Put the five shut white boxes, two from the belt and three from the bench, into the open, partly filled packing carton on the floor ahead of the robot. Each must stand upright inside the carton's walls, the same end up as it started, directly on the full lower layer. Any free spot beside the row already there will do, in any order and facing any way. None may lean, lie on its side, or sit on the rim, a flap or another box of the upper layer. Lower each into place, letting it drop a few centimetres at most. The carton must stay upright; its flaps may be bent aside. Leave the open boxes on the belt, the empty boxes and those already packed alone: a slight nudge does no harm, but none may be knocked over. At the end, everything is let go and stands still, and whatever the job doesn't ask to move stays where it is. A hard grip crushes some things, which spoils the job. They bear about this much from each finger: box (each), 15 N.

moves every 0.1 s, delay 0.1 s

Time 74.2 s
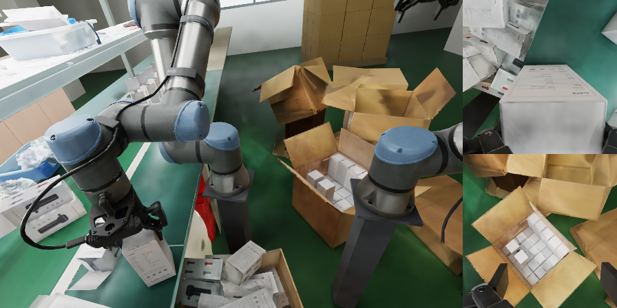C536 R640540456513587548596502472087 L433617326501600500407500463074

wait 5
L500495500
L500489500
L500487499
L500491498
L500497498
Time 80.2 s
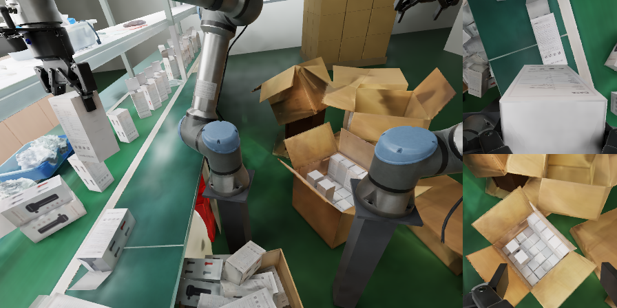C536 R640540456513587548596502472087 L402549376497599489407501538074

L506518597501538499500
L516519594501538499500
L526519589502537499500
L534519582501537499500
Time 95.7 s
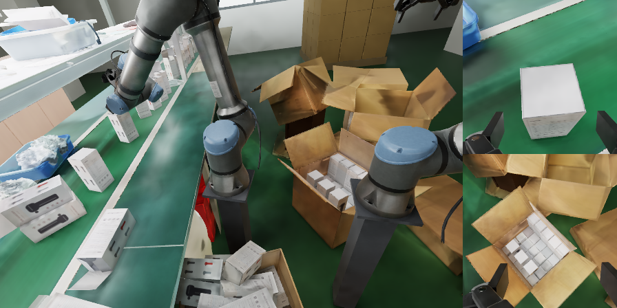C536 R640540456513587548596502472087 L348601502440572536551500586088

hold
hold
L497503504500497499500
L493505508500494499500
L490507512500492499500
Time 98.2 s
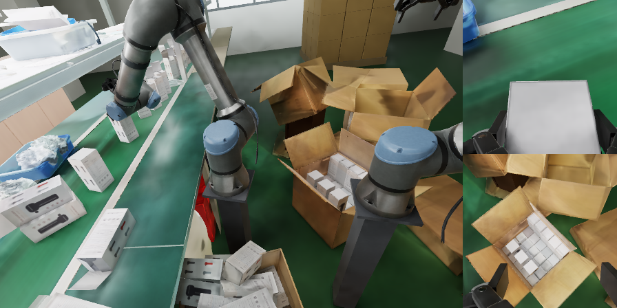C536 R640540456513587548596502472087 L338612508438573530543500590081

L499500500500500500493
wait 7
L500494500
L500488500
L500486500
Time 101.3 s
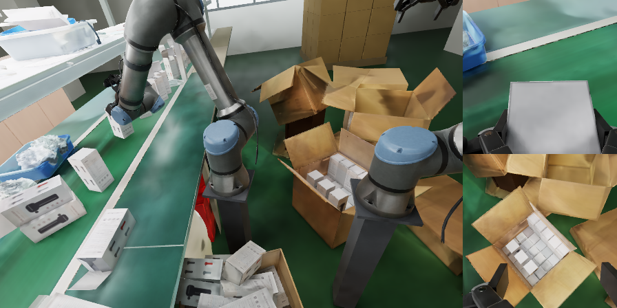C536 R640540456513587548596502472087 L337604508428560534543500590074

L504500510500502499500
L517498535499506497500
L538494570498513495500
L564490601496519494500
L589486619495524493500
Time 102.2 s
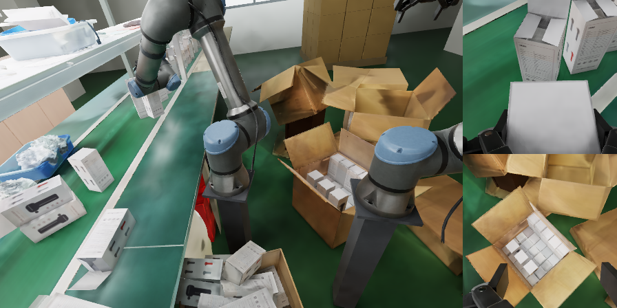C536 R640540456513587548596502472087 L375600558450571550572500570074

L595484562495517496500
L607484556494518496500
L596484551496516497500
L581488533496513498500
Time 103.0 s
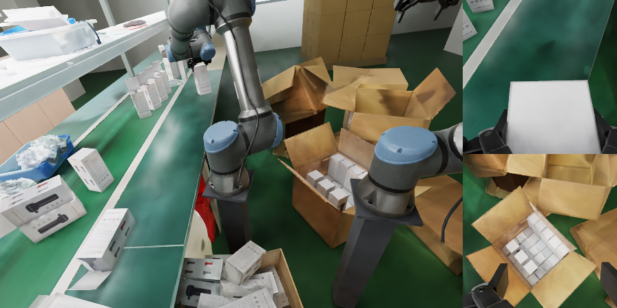C536 R640540456513587548596502472087 L439590592478580555593500538074

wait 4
L507502502500501500500
L529511507500504500500
L562524512500509500500
L597541514499514500500
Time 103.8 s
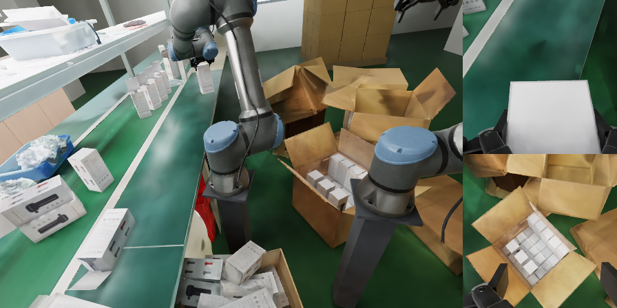C536 R640540456513587548596502472087 L442590594479580556593500536074

L626551510498518500500
L651560501498522499500
L602541497498515499500
L612545486498516500500
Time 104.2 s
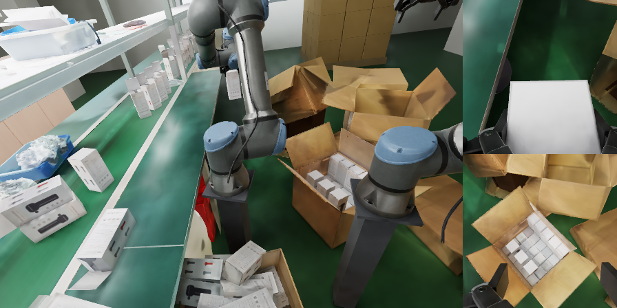C536 R640540456513587548596502472087 L490608597493581558599500512074

L634553471498519501500
L620548471499518500500
L617549458498518500500
L630554439498521500500
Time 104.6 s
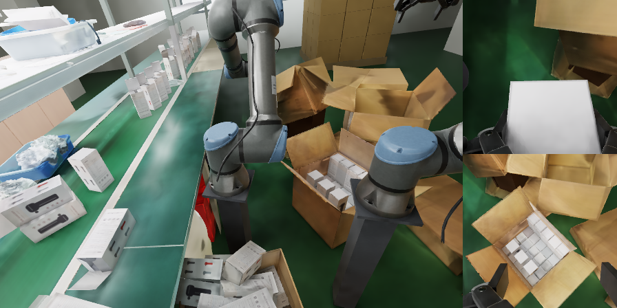C536 R640540456513587548596502472087 L532624589505582557600500491074

L617548444498518500500
L604546434499517500500
L608549417499519501500
L595545424498518501500
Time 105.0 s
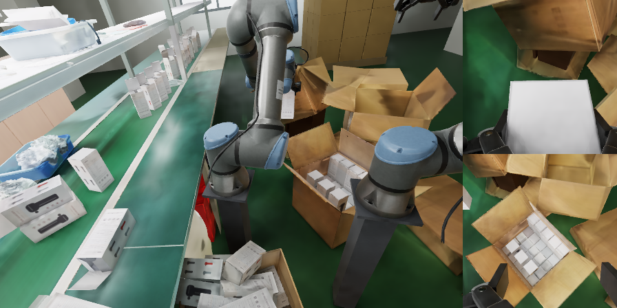C536 R640540456513587548596502472087 L574640568518583553595500468074

L578540423498516501500
L574540415499517501500
L566536423499515501500
L548530432499512501500
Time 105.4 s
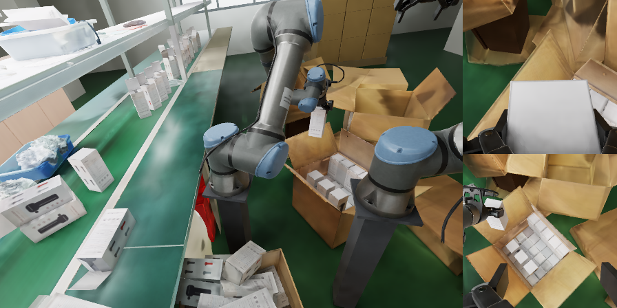C536 R640540456513587548596502472087 L607656536529584546585500447074

L541528434499511501500
L546532422499513501500
L525520452499508500500
L510510479499503500500
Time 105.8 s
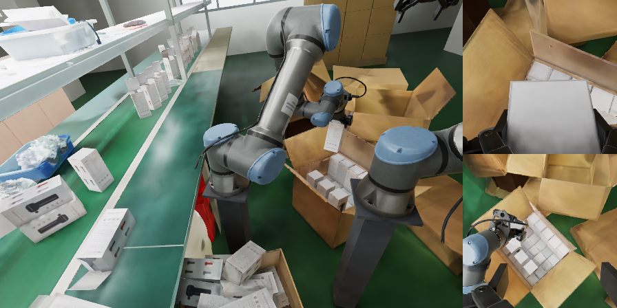C536 R640540456513587548596502472087 L621664515534584542577500437074

L502504494
L500503498
L499503498
L499503498
L499503499
L500502499
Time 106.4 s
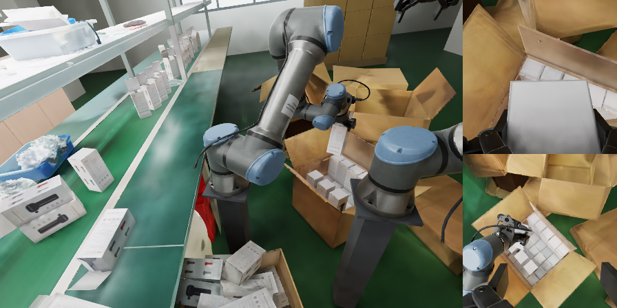C536 R640540456513587548596502472087 L624666510535585540576500435074

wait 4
L500503502
L502510508500496501500
L505522516499491502500
L508534523498484502500
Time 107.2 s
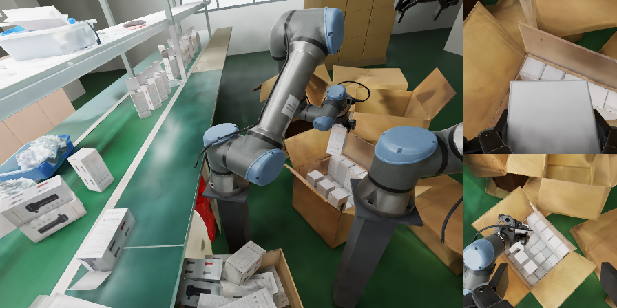C536 R640540456513587548596502472087 L624669511533585541577500437074

L509546527497481502500
L509554530498477503500
L508562532499475503500
L507567530501472503500
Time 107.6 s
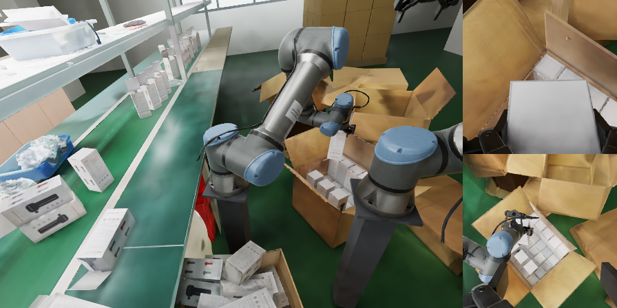C536 R640540456513587548596502472087 L627686522520587545591501458074

L504572528502471502500
L500573524504471502500
L497573521506472502500
L493570516508473502500
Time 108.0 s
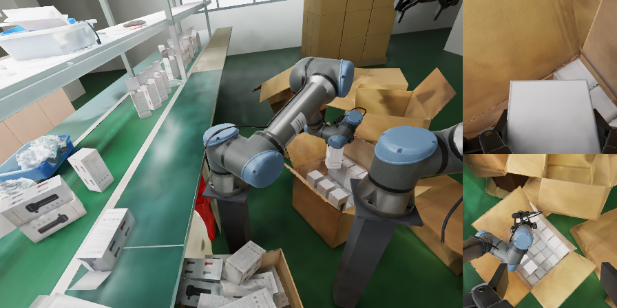C536 R640540456513587548596502472087 L629712532499585552600505494074

L491567511509474501500
L489560507510476500500
L488554503510479500500
L487545501510483500500
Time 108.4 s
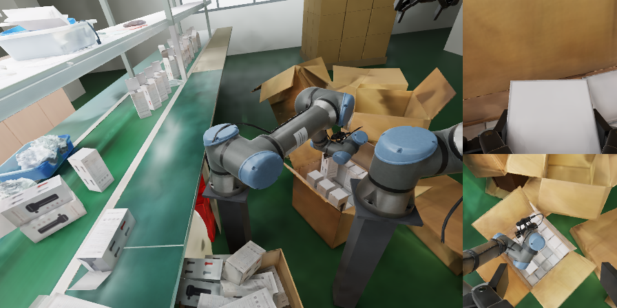C536 R640540456513587548596502472087 L625735536481579558596504526074

L488536499509487500500
L491526499507490500500
L494516499504494500500
L497506500502497500500
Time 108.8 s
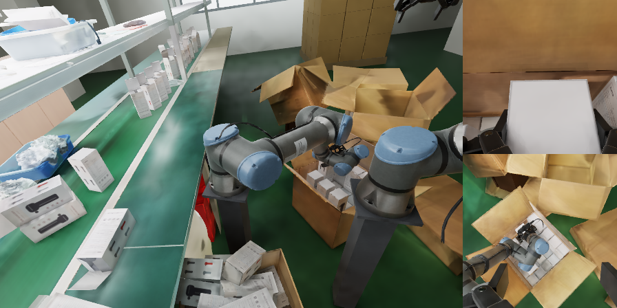C536 R640540456513587548596502472087 L622748536471573562591500542074

L499501499
hold
hold
hold
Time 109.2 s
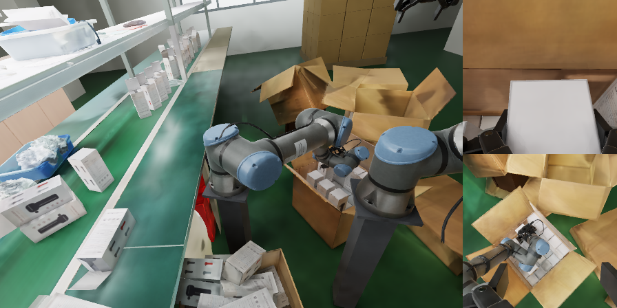C536 R640540456513587548596502472087 L621749536470572563590500543074

hold
L500506500
L500512500
L499517500
L499515500
L499510500
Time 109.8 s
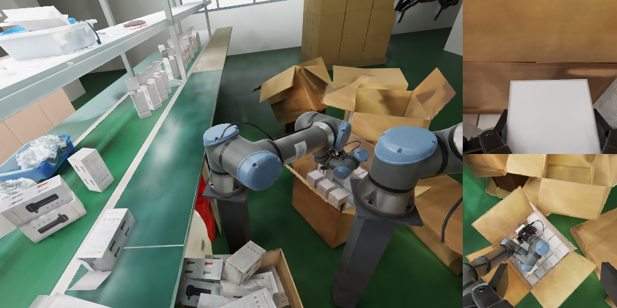C536 R640540456513587548596502472087 L621753536470572563590500543074

L500506500
L500503500499501500507
L499501501499500500507
L499494500499500500507
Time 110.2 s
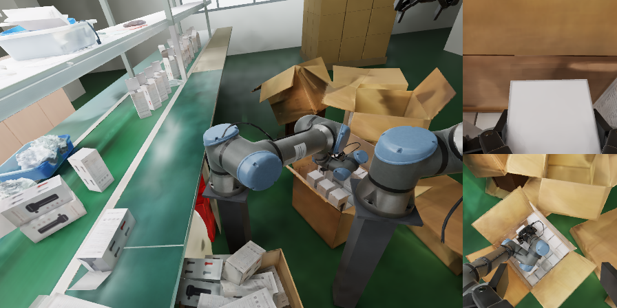C536 R640540456513587548596502472087 L621755536470572563590500543078

L500486502
L501482501
L501481502
L500482501
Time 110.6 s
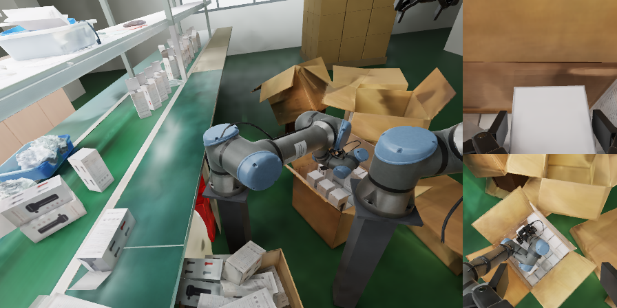C536 R640540456513587548596502472087 L621751536470572562590501543081

L501483501
L501485501500500500507
L501485501500500500507
L500490501500500500506
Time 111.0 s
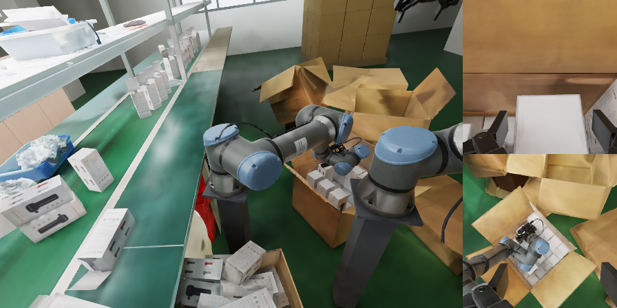C536 R640540456513587548596502472087 L621746536470572562590501543084

L501494501
L501498501
hold
hold
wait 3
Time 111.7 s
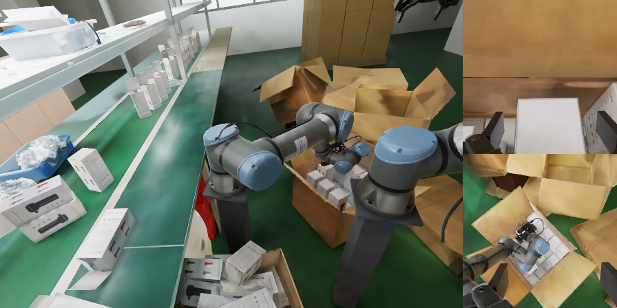C536 R640540456513587548596502472087 L621744536470572562590501543088

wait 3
L499498503
L497489510499501500500
L495475522498501499500
L491460533496502499500
L486447543495502498500
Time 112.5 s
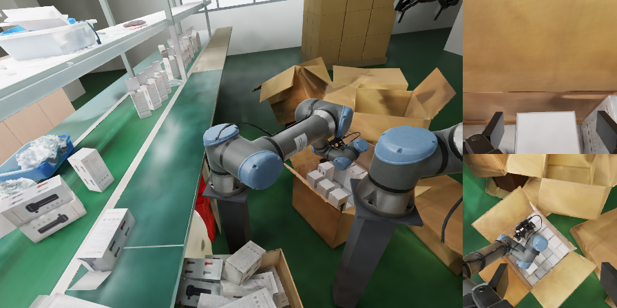C536 R640540456513587548596502472087 L620738540471574561591501542088

L478435550494503498500
L471423556494503497500
L462412558494504497500
L453403557495506497500
